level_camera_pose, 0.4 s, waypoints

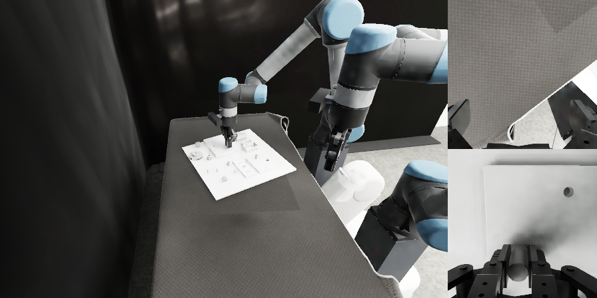R 17 651 975, 1 100 0, -45 1 89, 15. L 274 384 503, 0 100 0, 54 0 84, 85. Camera 696, 0 57 82, 100 1 0
R504663494501600500455501589015 L568596376500600500554500584085

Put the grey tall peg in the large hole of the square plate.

R504659494500600500455500589000
